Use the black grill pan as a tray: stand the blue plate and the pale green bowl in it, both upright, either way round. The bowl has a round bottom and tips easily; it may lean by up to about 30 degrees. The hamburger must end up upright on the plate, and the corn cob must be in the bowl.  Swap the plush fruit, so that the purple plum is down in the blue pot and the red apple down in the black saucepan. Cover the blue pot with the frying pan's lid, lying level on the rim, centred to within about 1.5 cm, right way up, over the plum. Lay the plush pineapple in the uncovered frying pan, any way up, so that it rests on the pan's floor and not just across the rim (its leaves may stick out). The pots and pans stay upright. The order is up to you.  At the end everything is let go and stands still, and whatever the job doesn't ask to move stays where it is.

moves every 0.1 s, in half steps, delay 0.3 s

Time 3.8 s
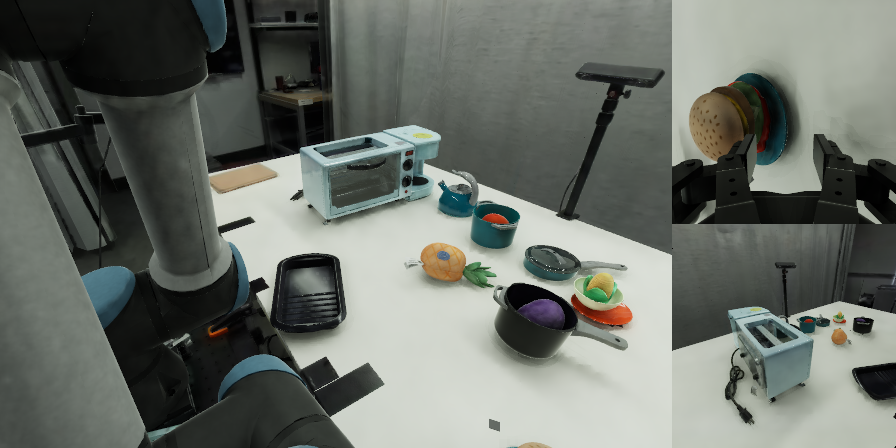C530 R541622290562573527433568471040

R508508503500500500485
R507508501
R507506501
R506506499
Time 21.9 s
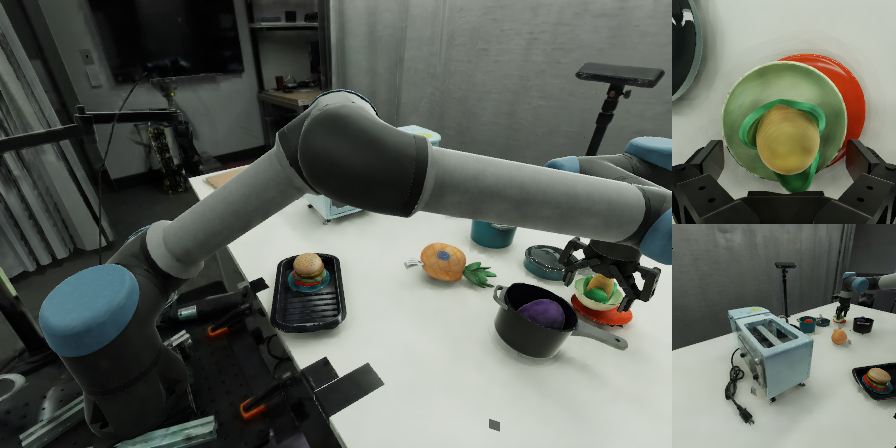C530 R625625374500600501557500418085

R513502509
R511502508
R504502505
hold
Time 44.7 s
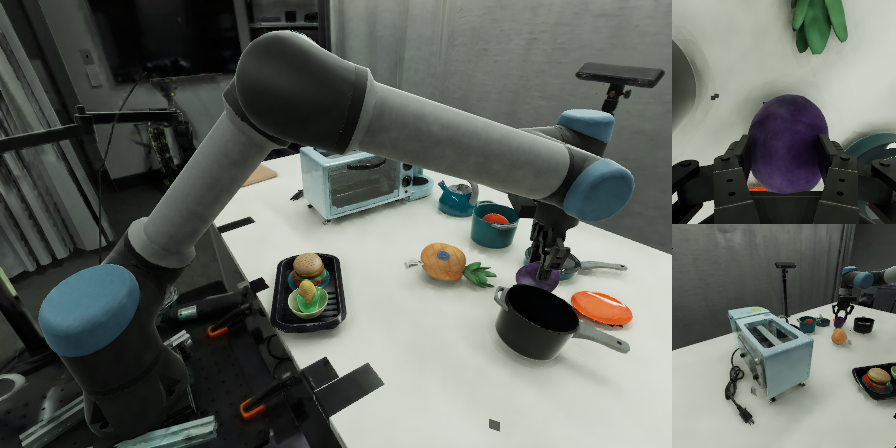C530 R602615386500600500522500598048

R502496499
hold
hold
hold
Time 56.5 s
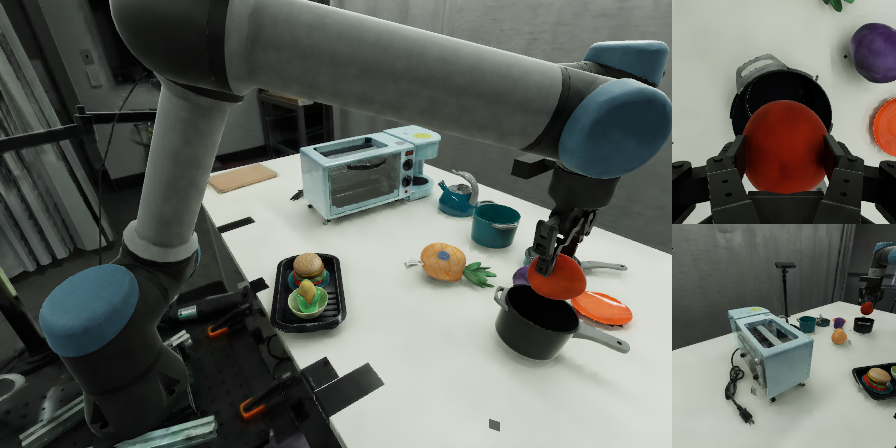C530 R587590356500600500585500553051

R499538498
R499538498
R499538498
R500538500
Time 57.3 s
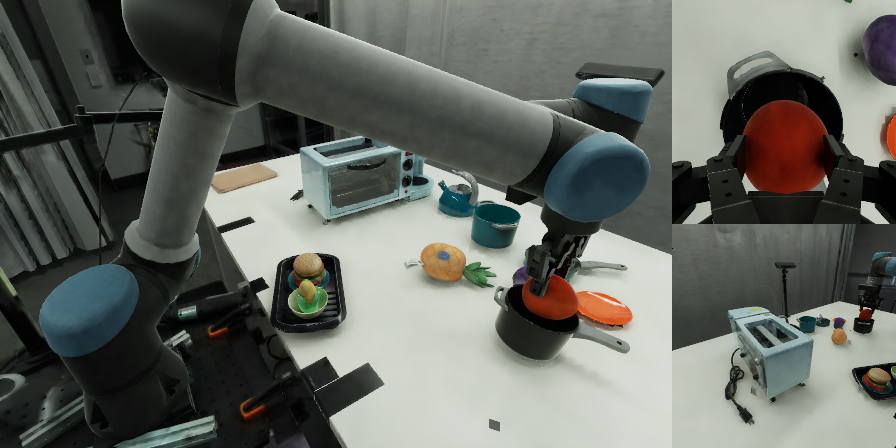C530 R587600356501600500585499553051

R498540501
R498540501
R500538500
R500538500
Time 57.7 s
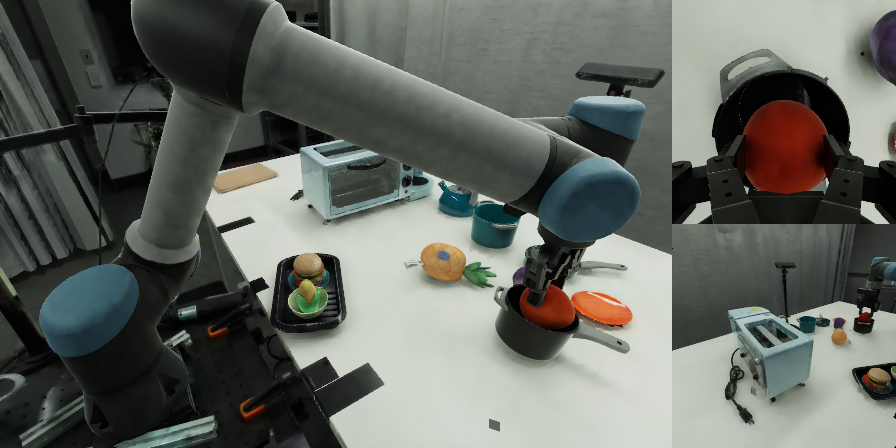C530 R587606356501600500585499553051

R498534501
R497532499
R497522499
R498514501
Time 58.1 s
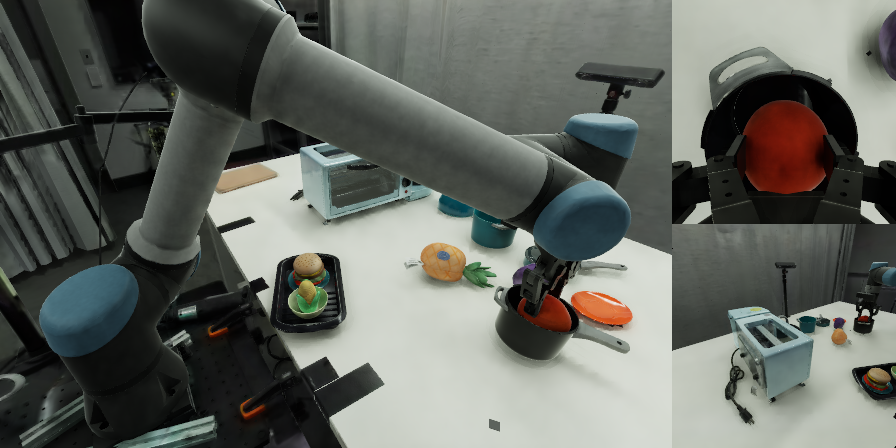C530 R587611356501600500585499553051

R498508501501500502514
R498508501501500502514
R498508501498500501514
R500508500498500501509
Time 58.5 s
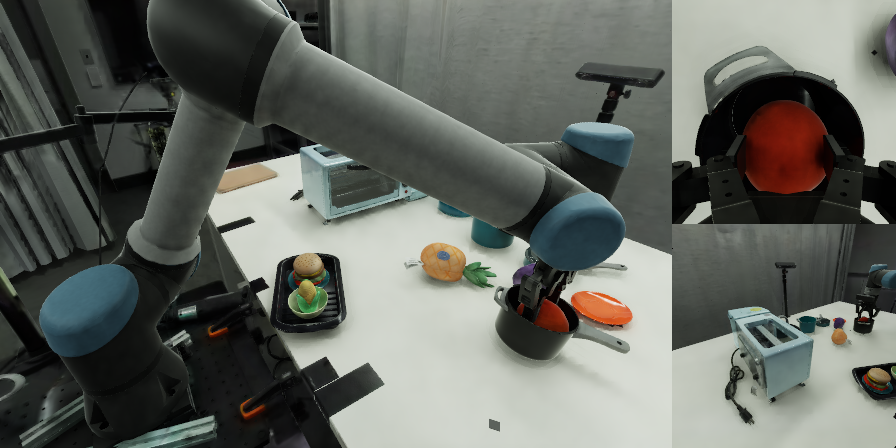C530 R587613356501600500585499553051

R500506500
hold
hold
hold
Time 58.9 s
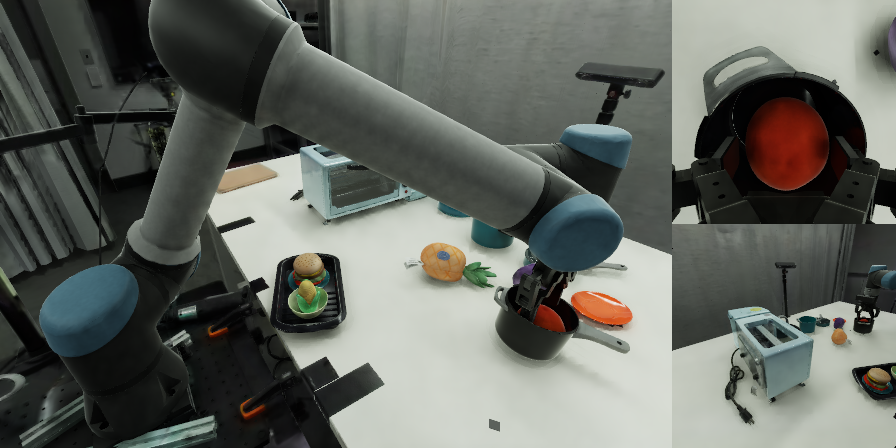C530 R587614356500600500585500553065

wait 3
R500472500
R500446500
R500422500500500500515
R500420500500500500515
R502444499502500499515
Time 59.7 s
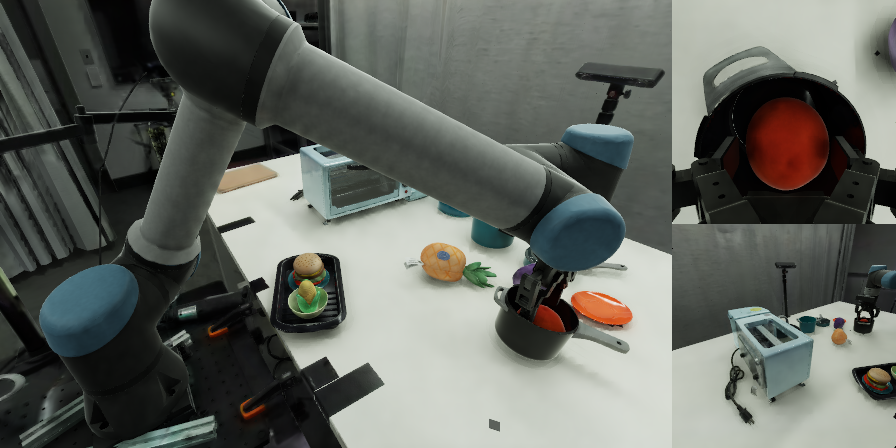C530 R586612356500600500585500553065

R503472501
R503492501
R500492500
R502492499
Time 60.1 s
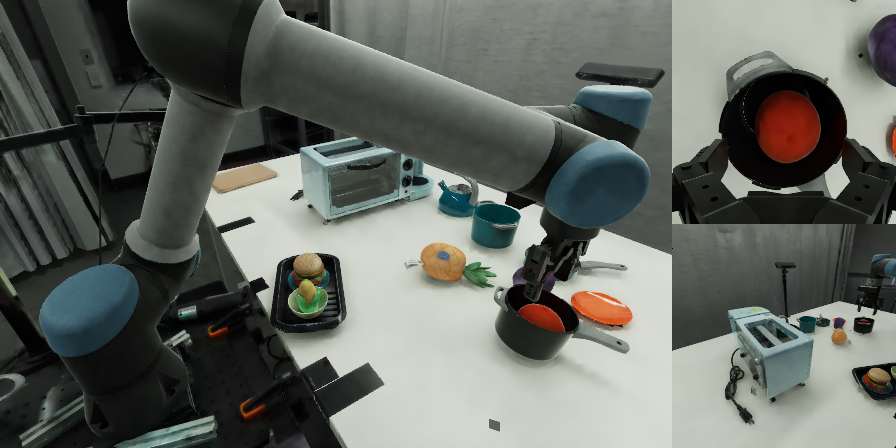C530 R586602356499600500585501553080

R502492499
R500494500
hold
hold
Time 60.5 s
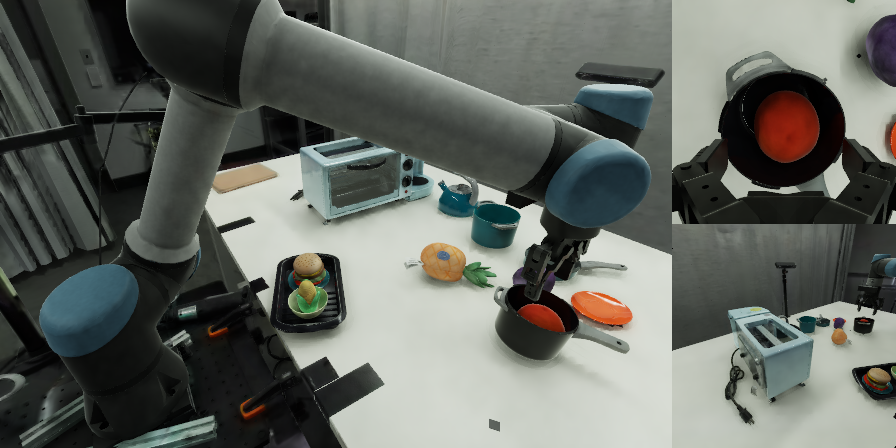C530 R587601356499600500585500553080

hold
hold
R523508535500486500500
R572528619500454500500
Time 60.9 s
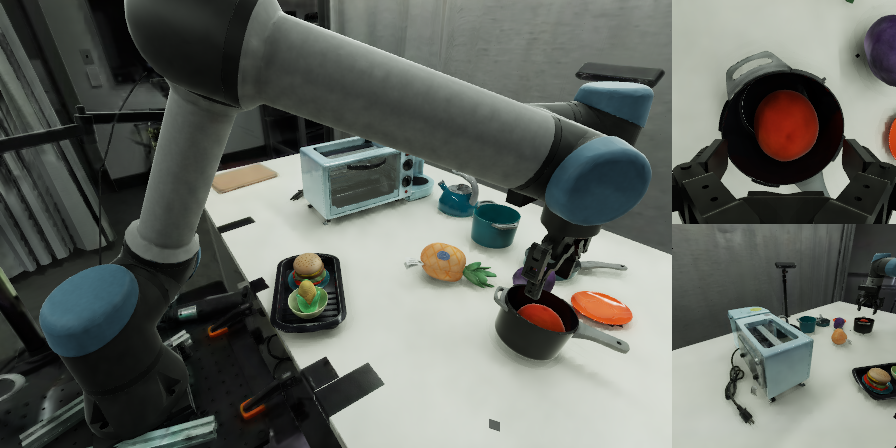C530 R587601356500600500585500553080

R603552699500428500500
R586556696498432501500
R539536610498464501500
R508516531498490501500
R498506501
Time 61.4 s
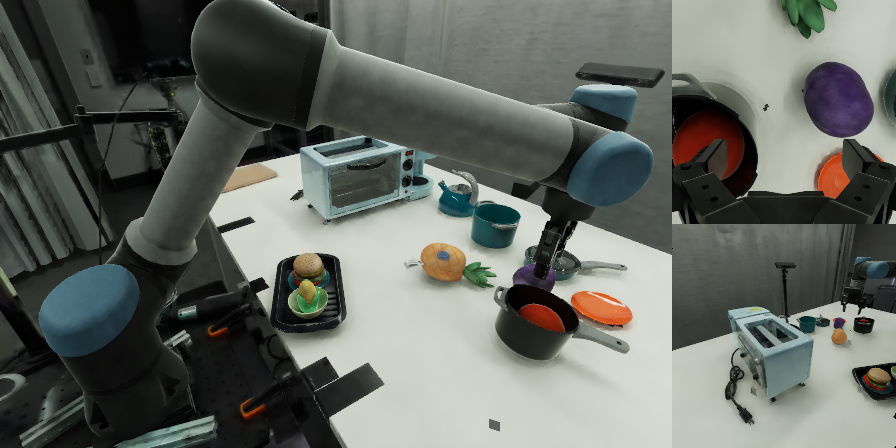C530 R599605378500600500566500575080

R500504500
R500504500
R500504500
R500504500
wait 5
R499510503
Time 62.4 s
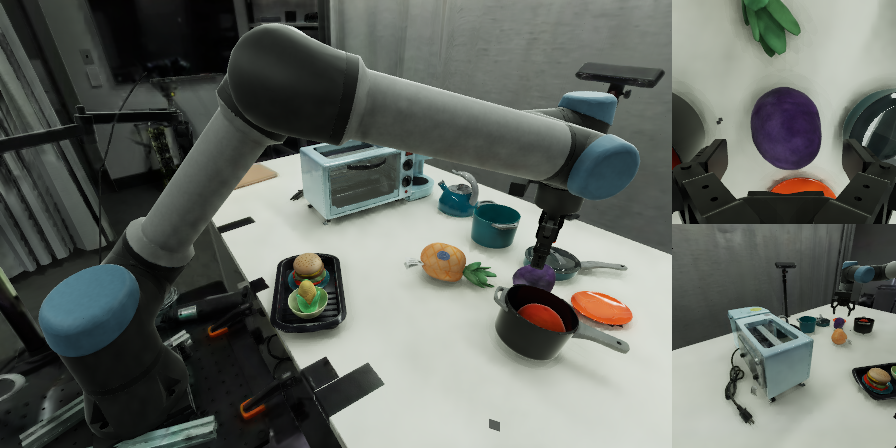C530 R602609387500600500558500581080

R499520503
R499528503
R498530501
R496532502
R496532502
R498528501
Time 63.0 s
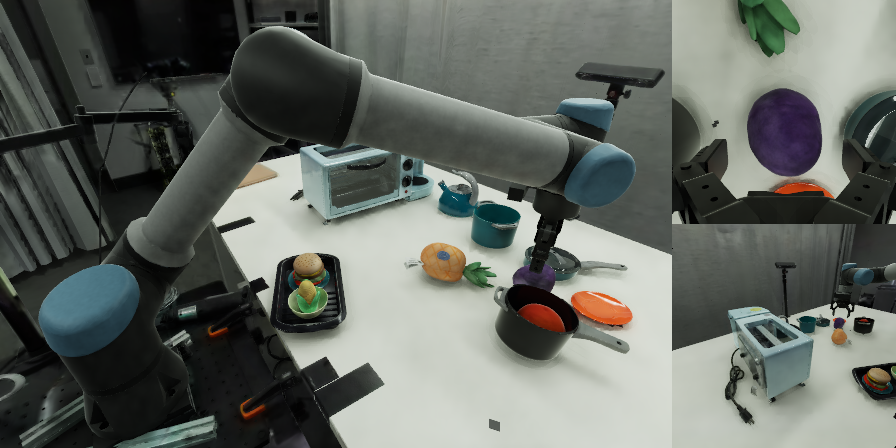C530 R602612387500600500558500581080

R498524501
R497514499
R497508499
R497504499500500500460
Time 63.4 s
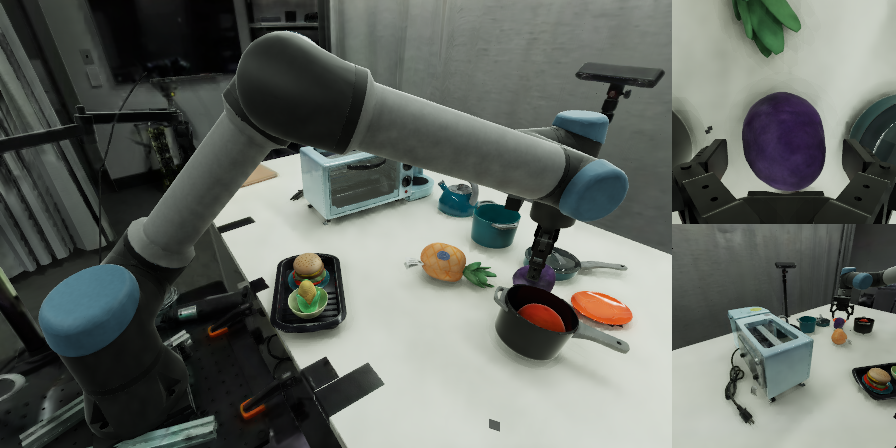C530 R602617388500600500558500581080

R497502499500500500460
R497502499500500500460
R498500501500500500463
R498498501500500500478
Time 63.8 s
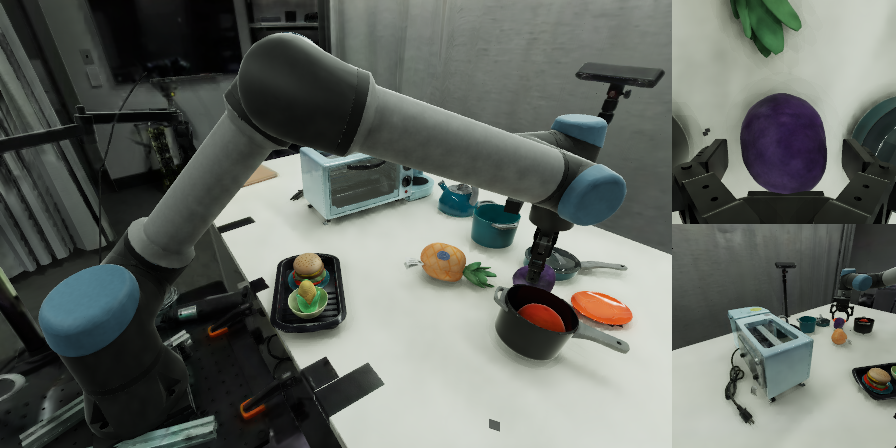C530 R602618388500600500558500581072

R500498500500500500479
R500498500500500500479
hold
hold
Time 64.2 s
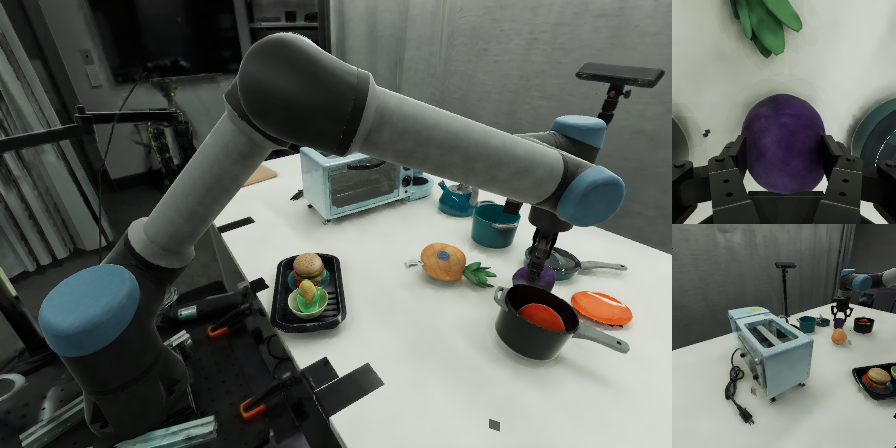C530 R602618388500600500558500581049

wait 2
R500474500
R500450500
R500414500
R502398499
R502386499
R503386501
R503400501
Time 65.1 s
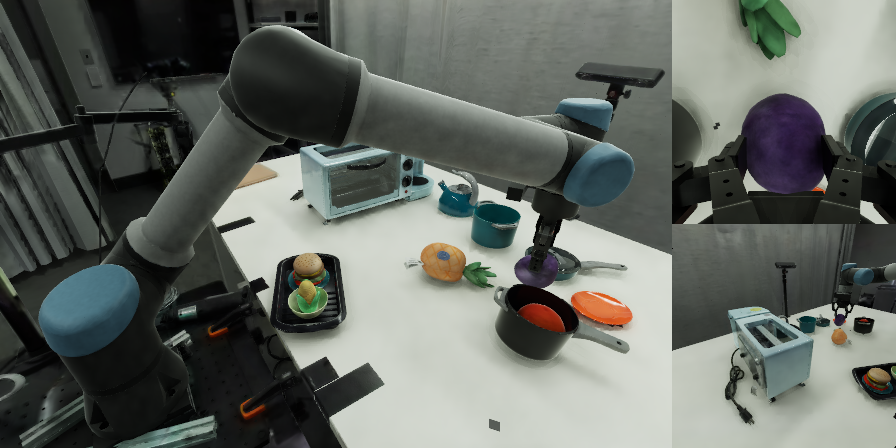C530 R601609388500600500558501581049

R502416499
R500452500
R502476499
R502494499
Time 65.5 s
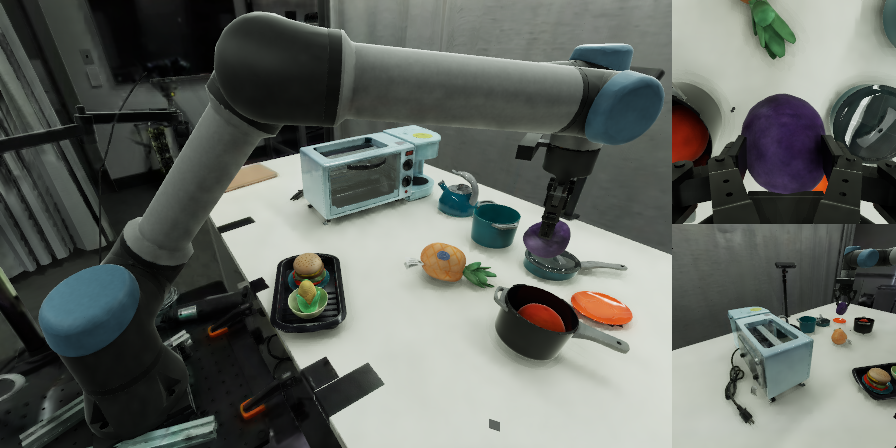C530 R602590388500600500558501581049

R502496499
hold
hold
R503498512
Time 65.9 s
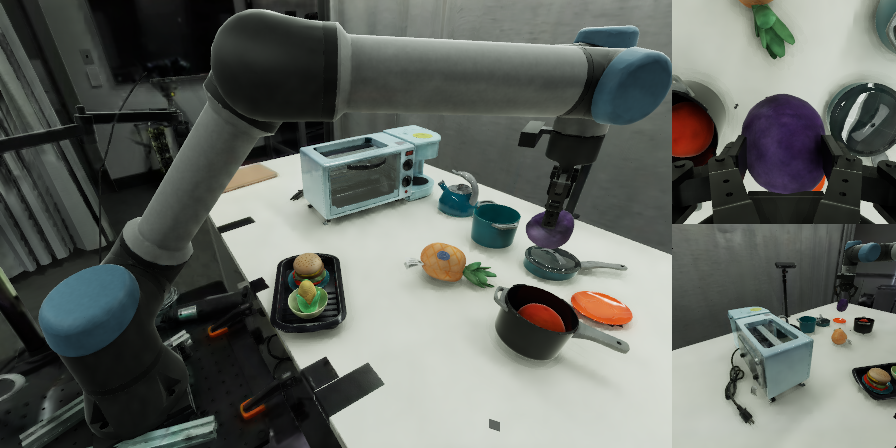C530 R602586388500600500558500581049

R512500543502508499490
R520506588502518499490
R522514631502528499490
R518520660500534500490
R508526676500536500490
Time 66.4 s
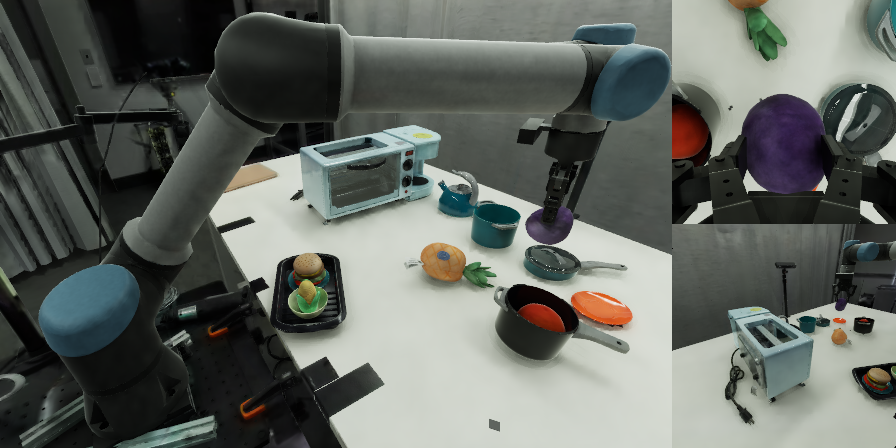C530 R603585392501600500561500580049

R496532674500534500490
R485532660500530500490
R481530628501526502490
R484522583501518502490
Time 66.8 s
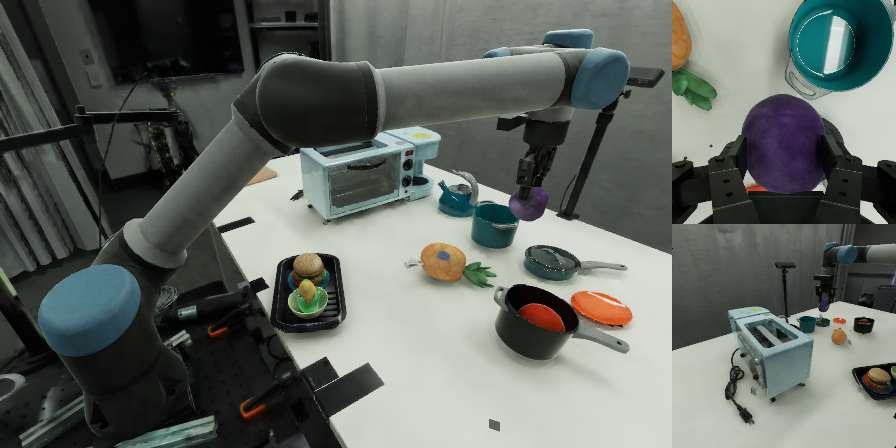C530 R606587420501600500576499565049

R491516537501508502490
R498512510
R501510502
R501510502
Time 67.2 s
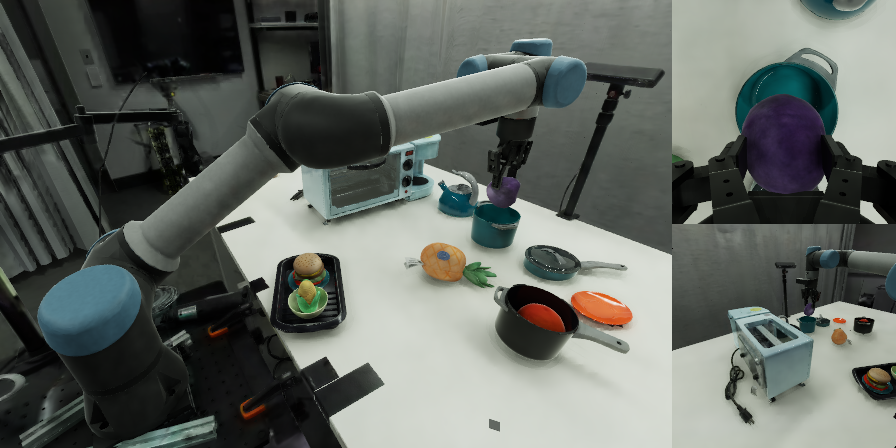C530 R603590441502600501584498553049

R499508503
R499508503
R498506501
R500504500
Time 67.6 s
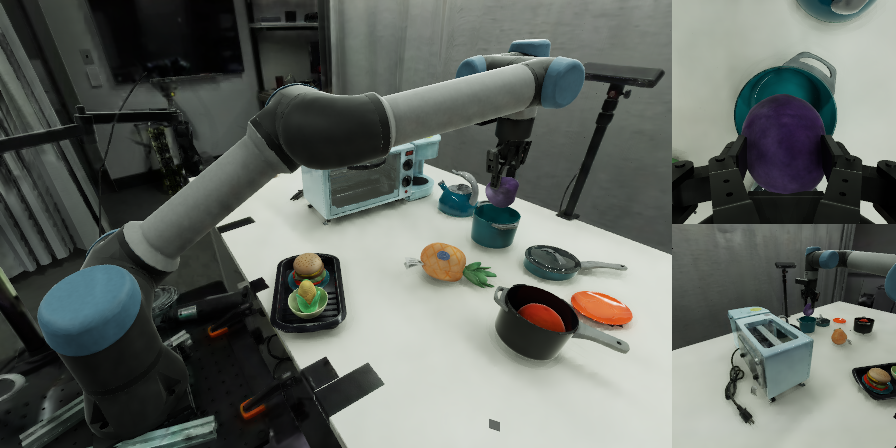C530 R603591442502600501585498553049

hold
hold
hold
hold
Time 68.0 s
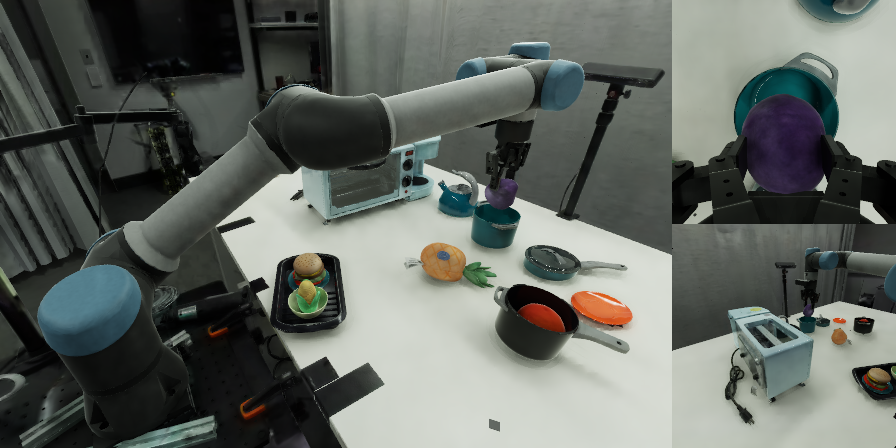C530 R603592442501600501585499553049

R501510502
R503520501
R503528501
R500530500
R500532500
R500530500
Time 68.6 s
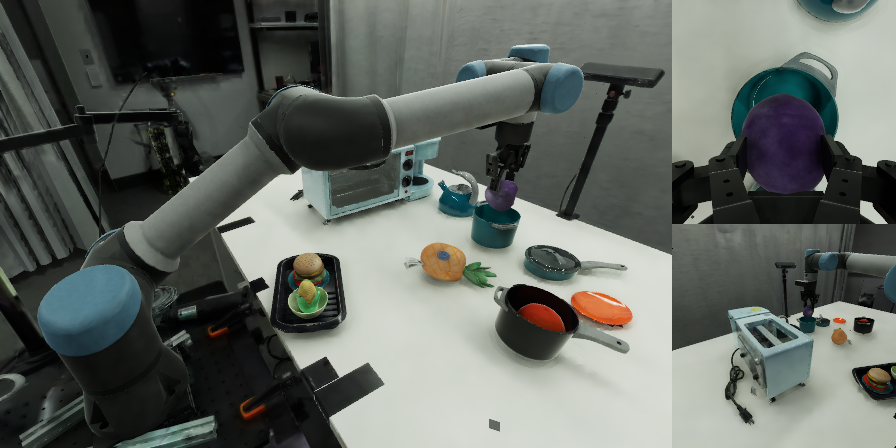C530 R603594442501600501585499553049

R500526500
R499528498
R499528498
R500524500
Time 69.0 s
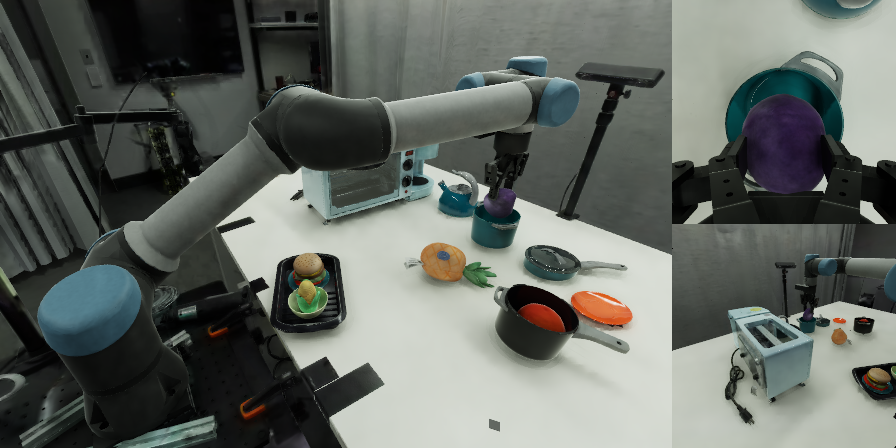C530 R603599442501600501585499553049

R500522500
R500522500498500501490
R500526500
R500528500
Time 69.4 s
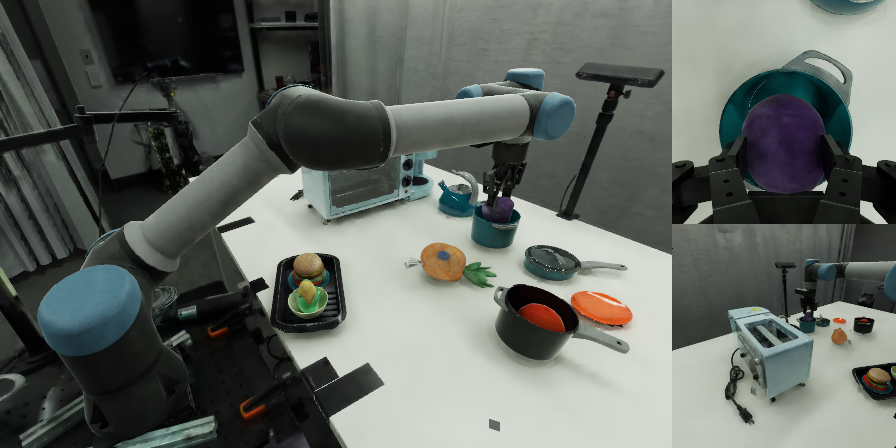C530 R603605442501600501585499553049

R500530500
R500530500
R500530500
R499532498
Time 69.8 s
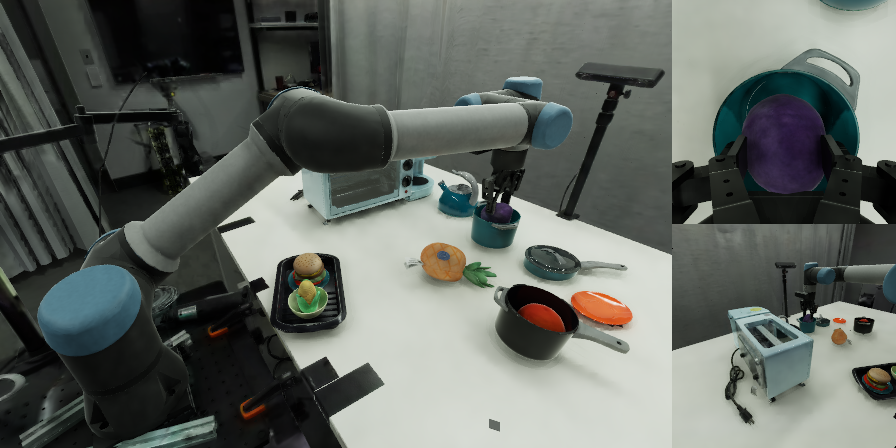C530 R603609442501600500585499553049

R499530498
R499526498
R500516500
R499510498
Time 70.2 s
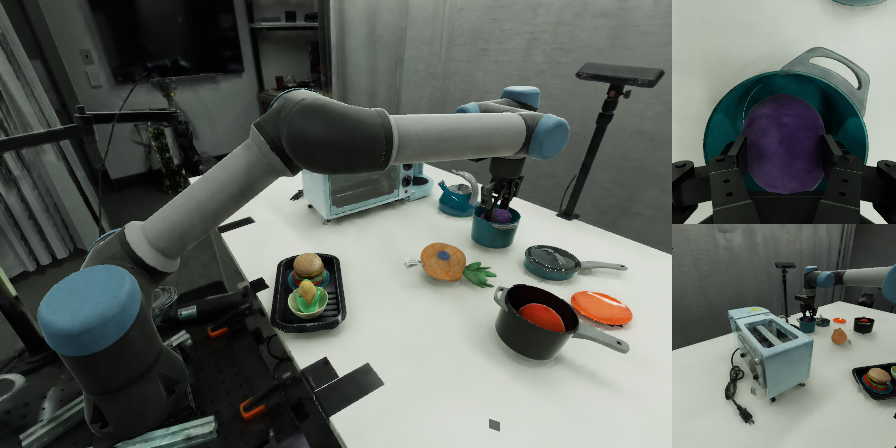C530 R603614442501600500585499553049

R499506498499500503516
R499504498499500503516
R500502500501500502516
R500502500500500500510
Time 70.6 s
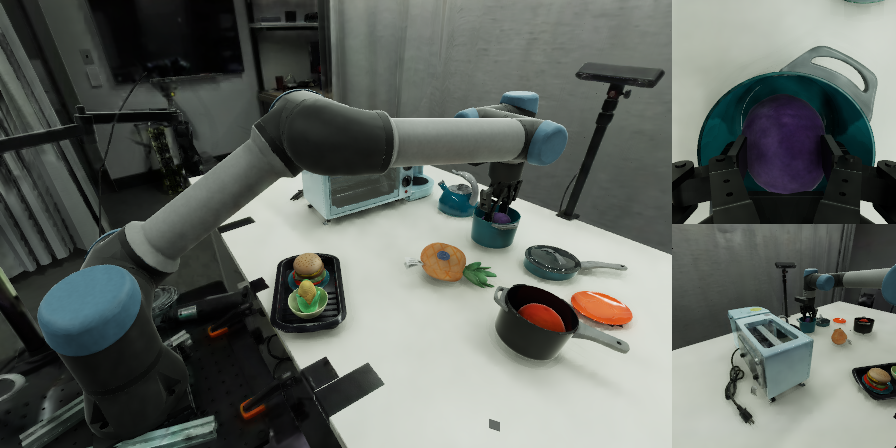C530 R603616442501600500585500553049

hold
hold
hold
hold
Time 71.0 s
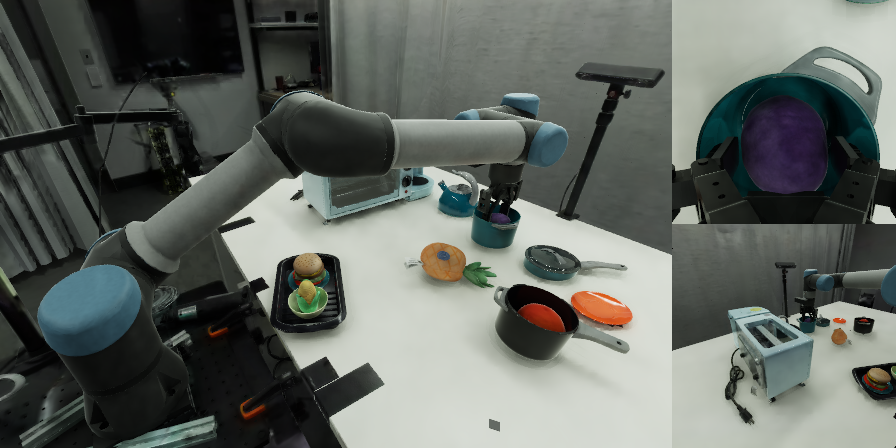C530 R603617442500600500585500553065

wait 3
R500474500501500497500
R500448500
R500410500502500495481
R500394500504500494481
R502394499504500494468
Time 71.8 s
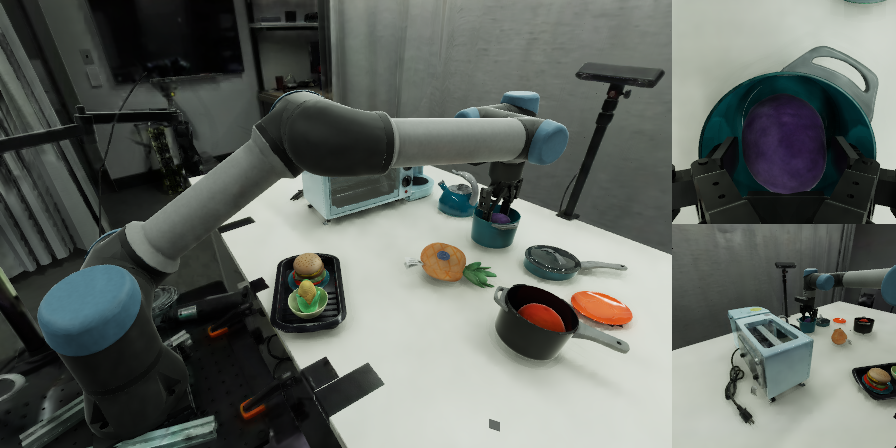C530 R603614442500600500585500553065

R502408499504500494482
R502446499501500497486
R500474500
R500492500
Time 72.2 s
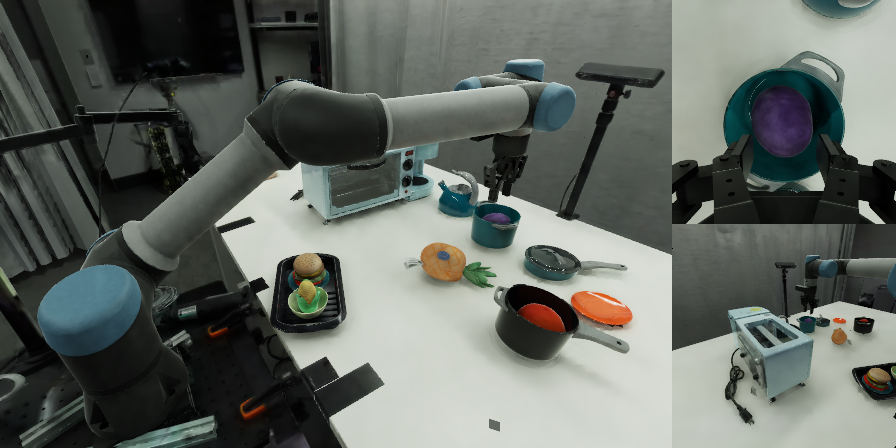C530 R603598442503600502585496553039

R500496500
R500496500
R500496500
hold
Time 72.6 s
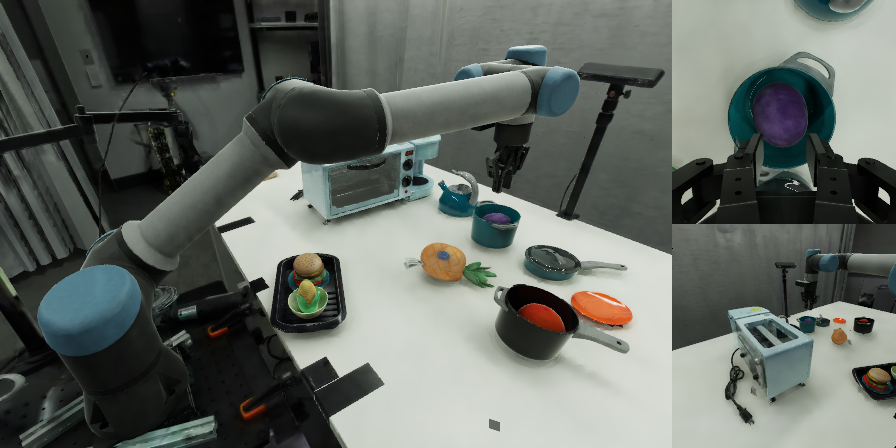C530 R603593442504600502585496553032

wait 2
R551534436500518500500
R634604308501550502500
R622598323501546502500
R599596331499540503500
R539544428498516501500
R530534446498512501500
R502506499
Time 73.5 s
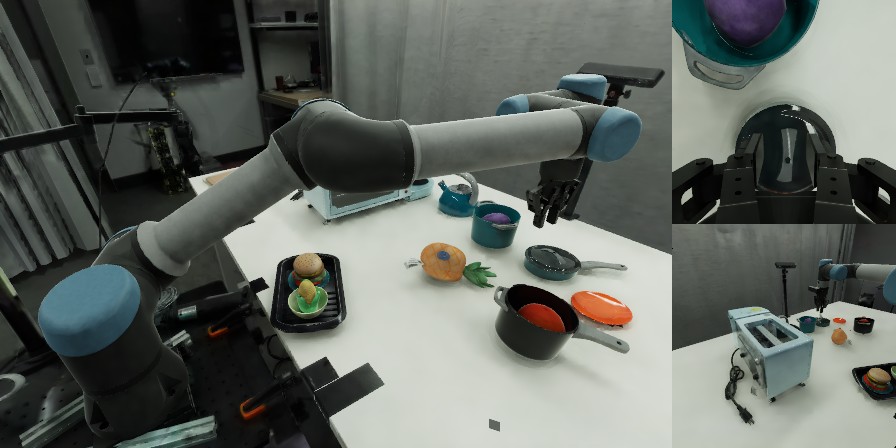C530 R621606417504600501594496533032

R502506499
R500508500
R499510498
R499508498
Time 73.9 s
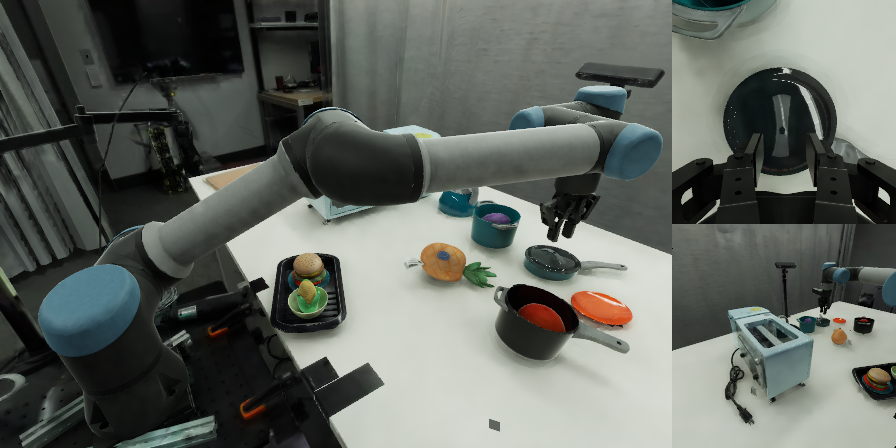C530 R625610409504600500596496527032

R500504500
hold
hold
hold
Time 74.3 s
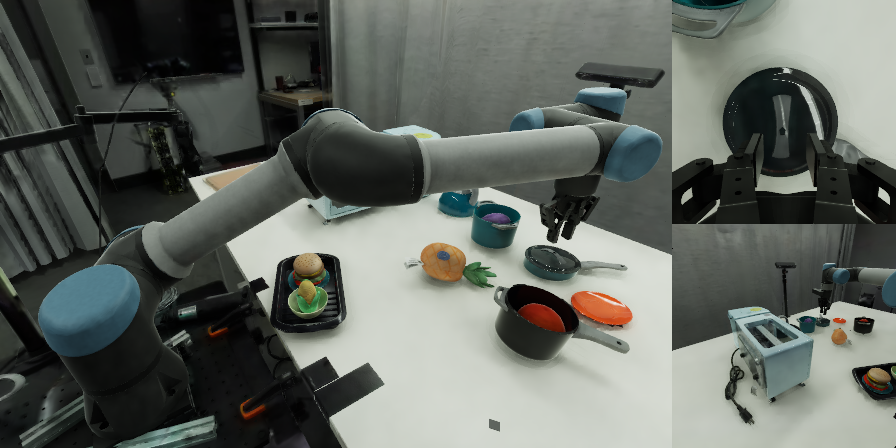C530 R625611409504600500596496527032

hold
R499510498501502502500
R498520496
R498526496500502504500
R499526498
R499524498499502503500
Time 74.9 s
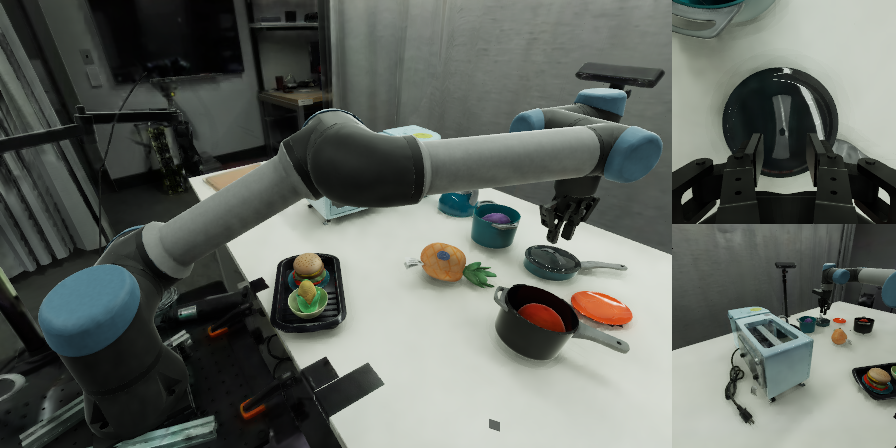C530 R625612409503600500596497527032

R499526498
R499524498499502503500
R500522500
R500516500
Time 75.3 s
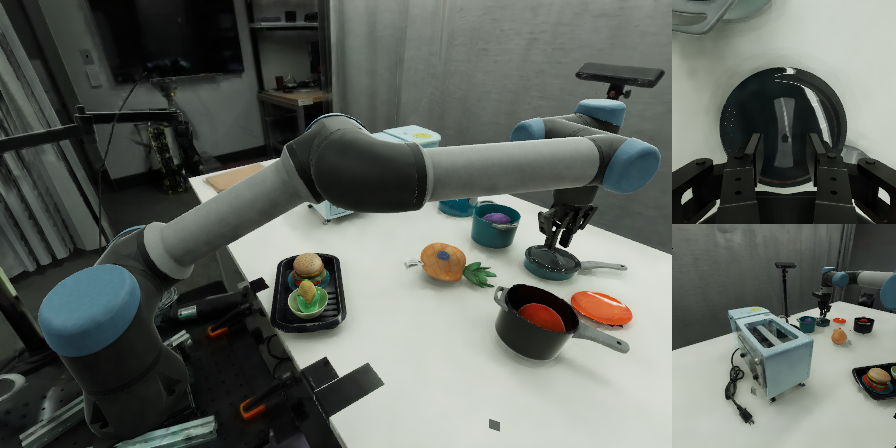C530 R625616409501600500597499526032

R500512500
R500508500
R498510501
R498506501
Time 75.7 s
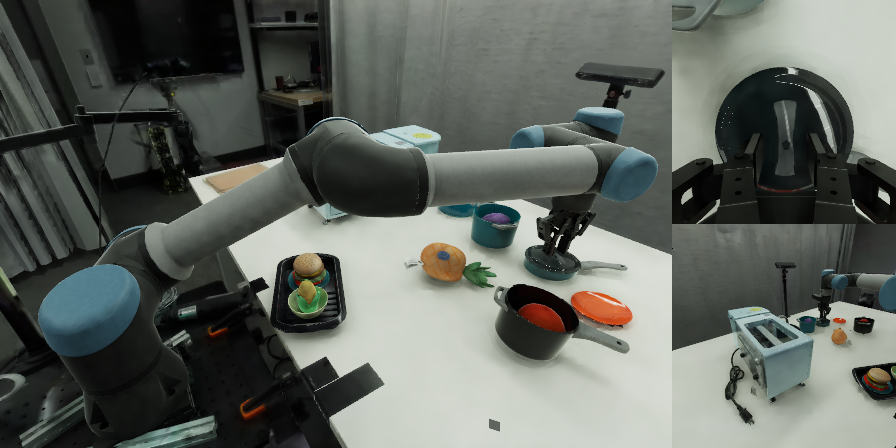C530 R625620409500600500597500525032

R500504500
hold
hold
R500500500500502500468
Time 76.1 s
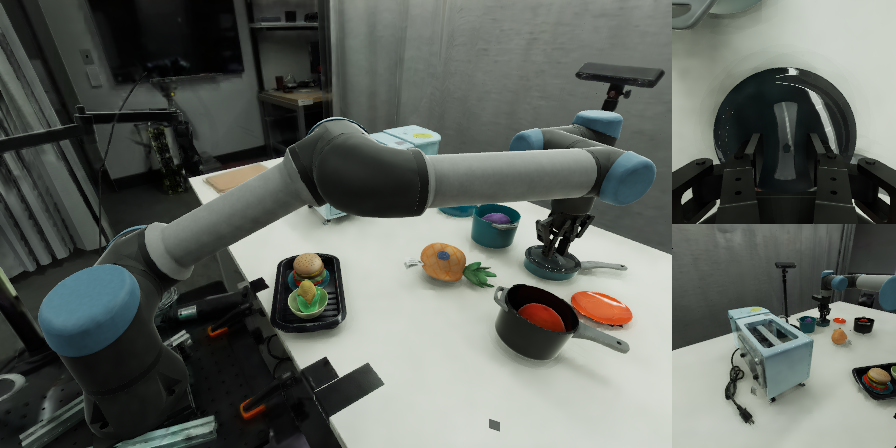C530 R625621409500600500597500525032

R500500500500502500468
R500498500500502500469
R500500500500500500484
R500500500500500500484
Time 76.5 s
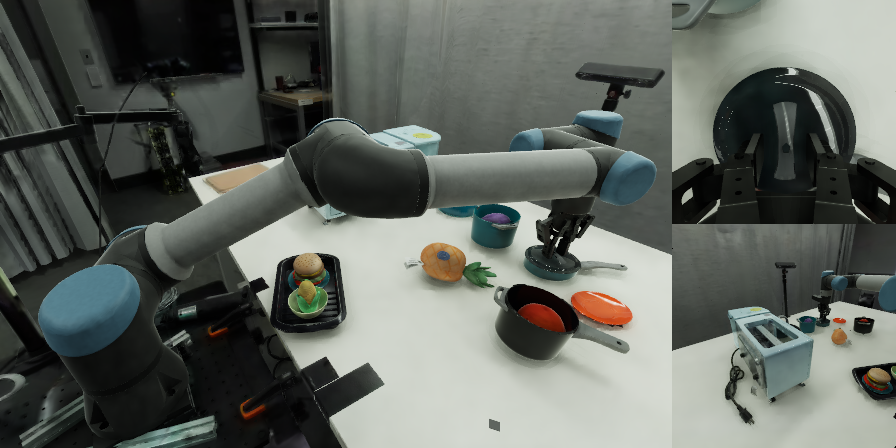C530 R625621409500600500597500525024

R500500500500500500484
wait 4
R500490500
R500480500
R500456500501500497490
R500438500502500495490
R503406501502500490490
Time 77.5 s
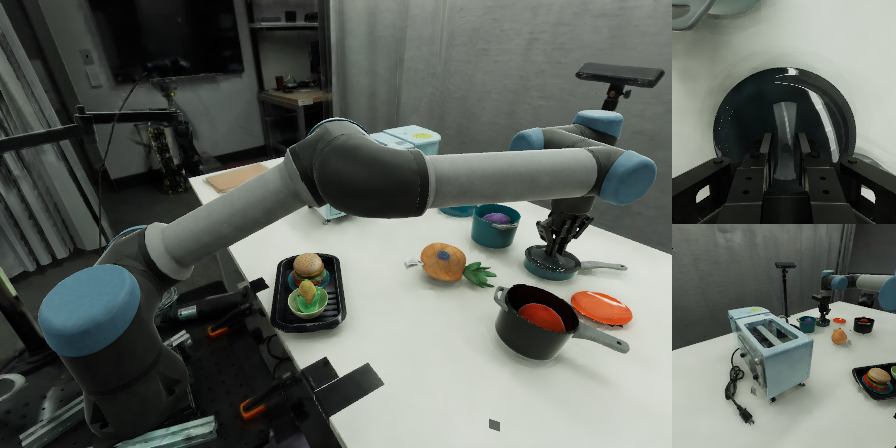C530 R625621409500600500597500524016

R503390501502500490490
R502394499502500490490
R500408500503500492490
R500444500502500495490
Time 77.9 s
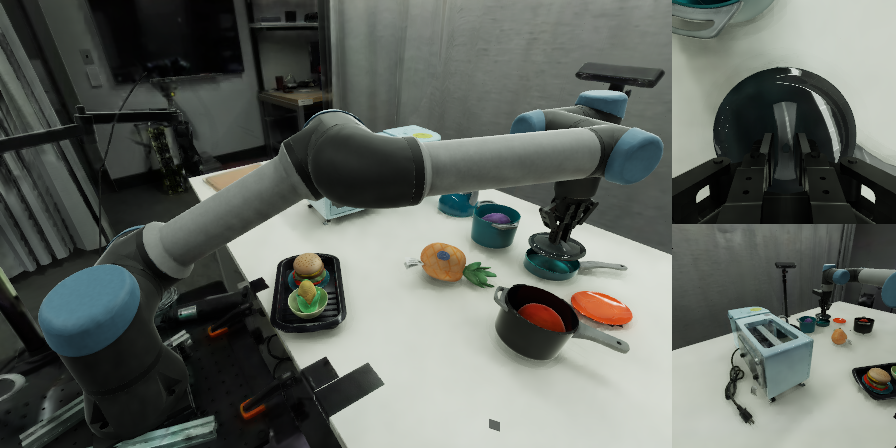C530 R625609409503600500597497524016

R502470499
R502488499
R502490499
R502494499
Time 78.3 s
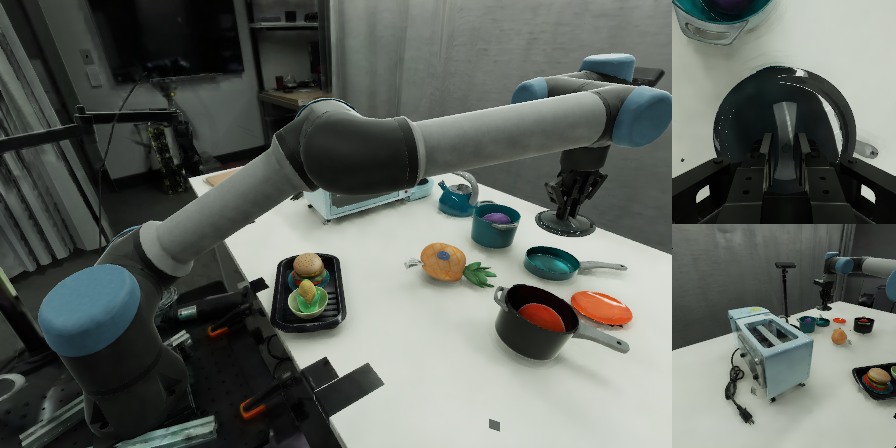C530 R625597409507600501597493524016

R502494499
R500494500
hold
hold
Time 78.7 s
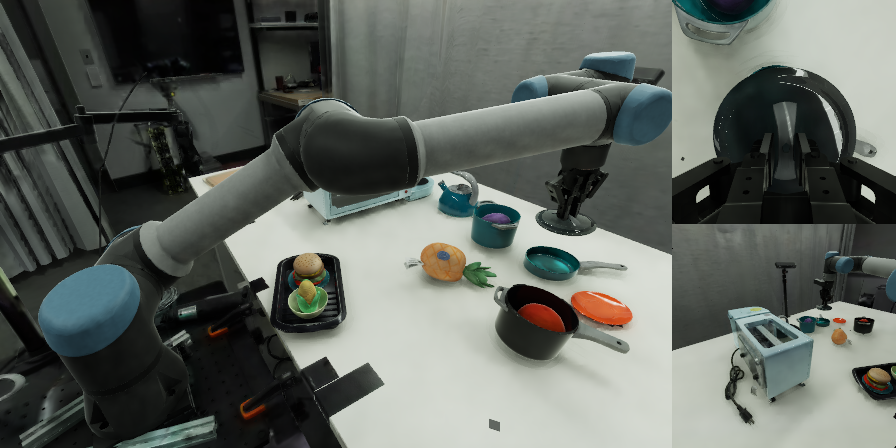C530 R625596409507600502597493524016

hold
hold
R462508565500496504490
R382524680497490512490
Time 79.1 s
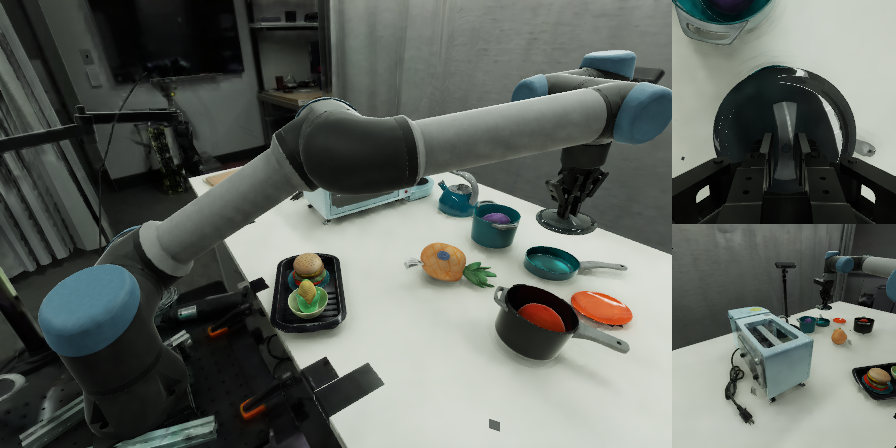C530 R625596409507600502597493524016

R344530722496488515490
R392518645496492511490
R465504543
hold
R498504501
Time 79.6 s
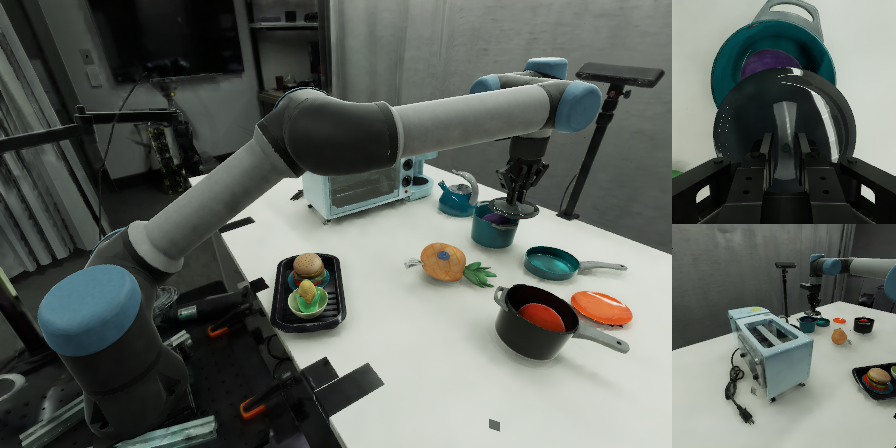C530 R606599436501600500596499529015

R498506501
R498506501
hold
hold
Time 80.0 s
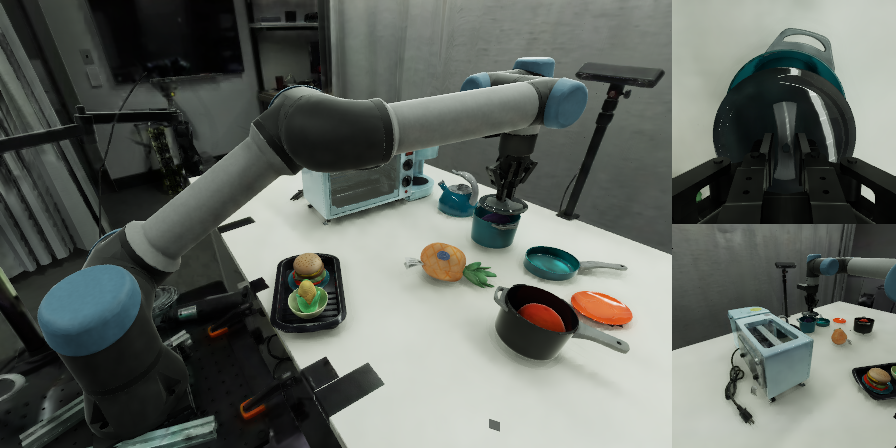C530 R604599438500600500595500530015

R498508510
R493512519
R492518521
R495522518
R498520510
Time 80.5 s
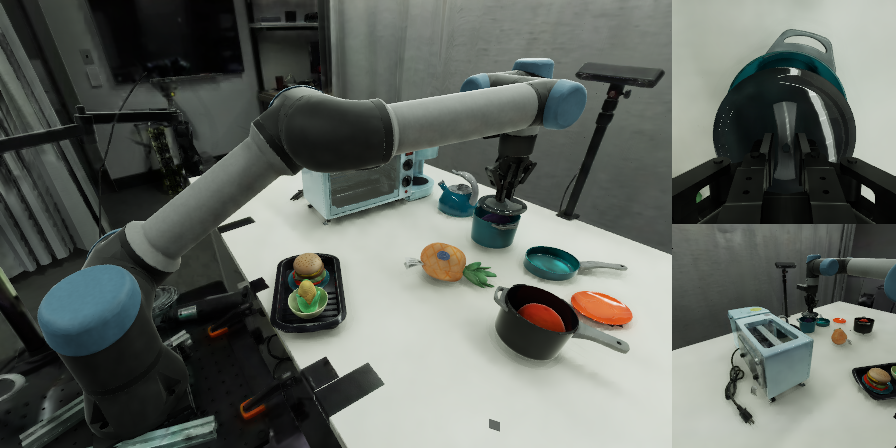C530 R604600439500600500595500530015

R498522505
R498522501
R500518500
R500514500
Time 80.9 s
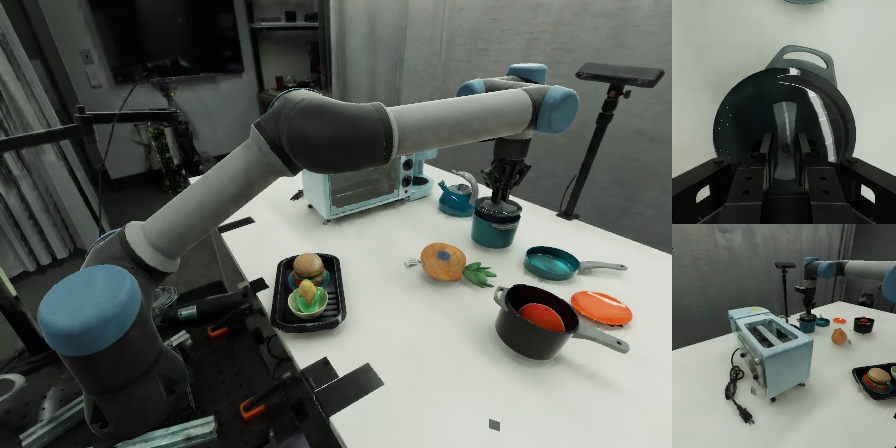C530 R603602442500600500595500530015

R500510500
R500514500
R500512500
R500510500
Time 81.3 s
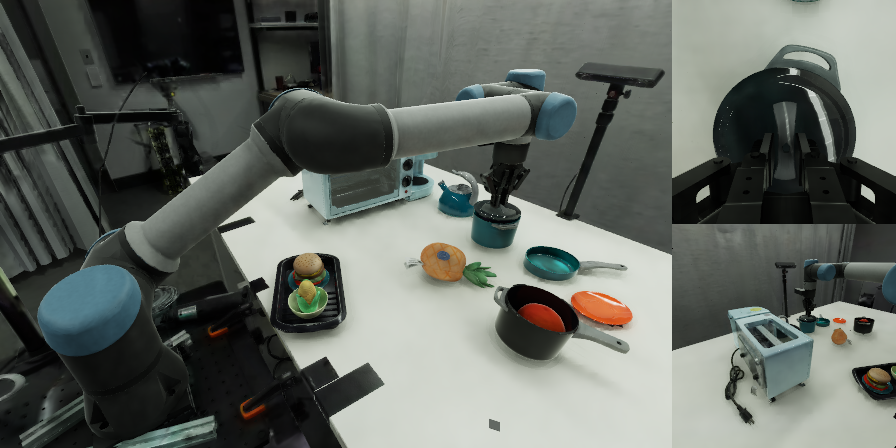C530 R603605442500600500595500530015

R497508499
R497506499500500500521
R498506501500500500521
R500500500500500500521
